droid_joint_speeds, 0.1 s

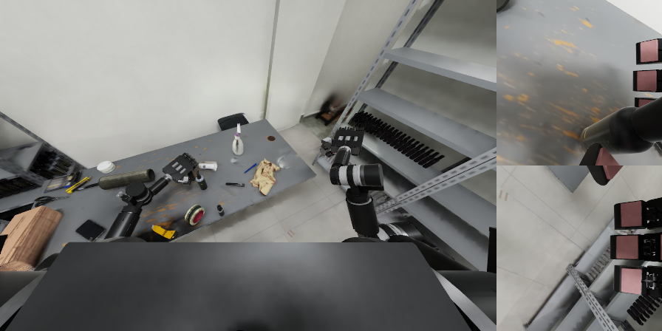R joints 130 -77 -110 -104 -39 73 18, 626 -487 322, 76 15 -63, 16 -99 -4, 40, tips -23 92 160, -33 131 159, -39 153 137, -35 171 109. L joints 66 71 100 71 85 26 104, 647 393 76, 16 -64 -75, -96 -27 3, 69, tips -25 -97 159, -16 -170 179, -22 -191 154, -21 -210 126. Torso joints 10. Base. Camera 113 -3 867, 61 -1 -79, 0 -100 1

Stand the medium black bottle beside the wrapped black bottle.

[0.00, 0.00, 0.00, 0.00, 0.00, 0.00, 0.00, 0.67, 0.000, 0.000, 0.000, 0.000, 0.000, 0.000, 0.000, 0.000, 0.000, 0.000, 0.000, 0.000, 0.00, 0.01, 0.00, -0.01, 0.01, -0.01, 0.01, 0.75, 0.012, -0.002, 0.004, 0.012, -0.004, 0.002, -0.016, -0.038, 0.032, -0.014, -0.044, 0.035, 0.000, 0.000, 0.000, 0.01]
